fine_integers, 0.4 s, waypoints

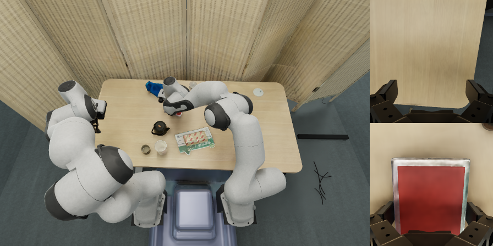R 590 116 9, 4 -1 -100, 94 -32 5, 85. L 348 495 258, 0 0 -100, -100 -1 0, 85. Camera -141 31 1173, 47 1 -88, -1 -100 -1
58982,11574,893,25272,18041,440,8468,34817,49547,25774,-22346,22077,-30,8496

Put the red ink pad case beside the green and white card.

58355,11797,1000,25419,18510,-83,8464,34814,49549,25778,-22356,22087,-31,8494
